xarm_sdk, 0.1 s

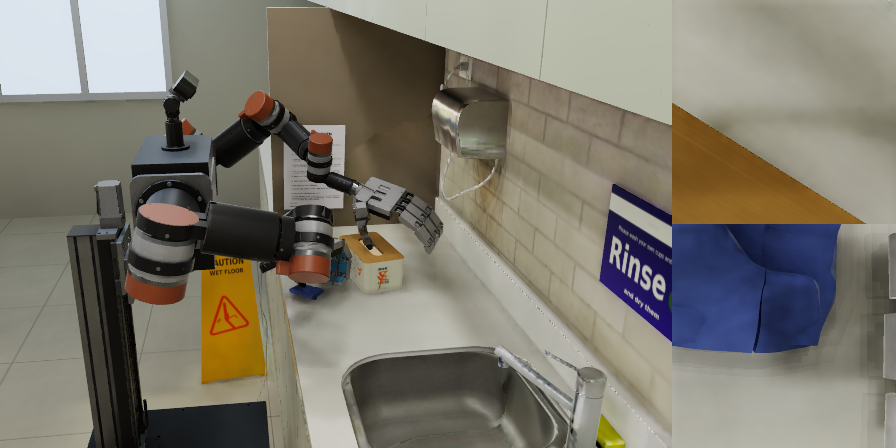R 348 -16 23, -3 -4 -100, -94 -34 4, 33, tips -98 -65 136, -100 -112 136, -72 -125 131, -47 -143 128. L 578 34 117, 18 35 -92, 97 -21 11, 144, tips -104 37 147, -158 206 126, -126 220 127, -95 235 127. Camera 173 -1768 840, 13 93 -34, 99 -14 0
right.set_servo_cartesian([348.2, -15.5, 22.5, 177.5, -1.5, -69.7])
right.set_gripper_position(199)
right.move_thumb(-98.5, -65.3, 136.0)
right.move_index(-99.5, -111.8, 135.6)
right.move_middle(-71.9, -125.2, 130.7)
right.move_ring(-46.9, -142.7, 128.3)
left.set_servo_cartesian([577.6, 33.5, 117.1, 172.9, -22.2, 80.4])
left.set_gripper_position(843)
left.move_thumb(-103.8, 36.5, 146.9)
left.move_index(-157.7, 205.8, 126.1)
left.move_middle(-125.7, 219.8, 127.5)
left.move_ring(-94.9, 235.1, 126.5)

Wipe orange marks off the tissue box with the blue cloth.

right.set_servo_cartesian([346.3, -16.7, 20.8, 177.6, -1.6, -69.7])
right.set_gripper_position(212)
right.move_thumb(-98.5, -65.4, 135.9)
right.move_index(-99.3, -111.5, 135.4)
right.move_middle(-71.7, -125.0, 130.5)
right.move_ring(-46.7, -142.4, 128.2)
left.set_servo_cartesian([577.4, 33.5, 117.2, 172.8, -22.2, 80.4])
left.set_gripper_position(847)
left.move_thumb(-103.7, 36.6, 146.9)
left.move_index(-158.2, 206.5, 125.6)
left.move_middle(-125.7, 219.7, 127.5)
left.move_ring(-95.2, 235.6, 126.2)
